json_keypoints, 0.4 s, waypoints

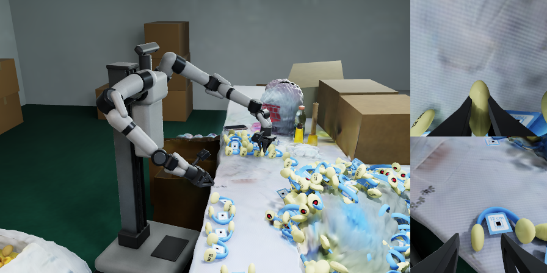R 412 -271 111, 58 59 -57, 74 -67 6, 43. L 547 165 98, -6 -7 -100, -96 29 4, 13. Camera 881 -1586 820, -33 88 -34, 94 35 0
{"right": {"points": [342.7, -341.6, 178.5, 388.7, -250.0, 108.7, 435.2, -291.9, 112.4]}, "left": {"points": [553.8, 173.3, 217.1, 531.0, 169.4, 98.2, 562.5, 160.0, 97.0]}}

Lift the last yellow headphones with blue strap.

{"right": {"points": [342.8, -341.6, 178.4, 388.4, -249.6, 108.6, 435.7, -292.3, 112.5]}, "left": {"points": [535.2, 92.8, 283.3, 538.8, 66.2, 165.6, 564.7, 63.1, 170.1]}}
